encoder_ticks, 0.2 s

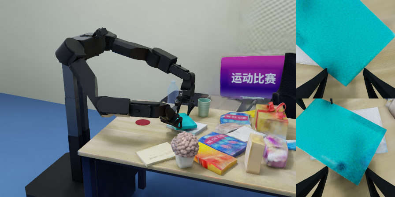R joints -44 13 34 -51 -28 48 47, 568 -62 54, 28 56 -78, 90 -43 1, 72. L joints 73 -10 -93 24 10 -71 11, 568 117 59, -7 -37 -93, -98 20 -1, 67. Camera 977 -1674 820, -31 88 -34, 94 34 0
1543,2193,2432,1462,1733,2594,2579,72,2875,1935,995,2325,2165,1237,2169,67

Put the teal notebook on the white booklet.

1539,2179,2444,1487,1751,2598,2556,69,2870,1956,978,2299,2145,1246,2196,64
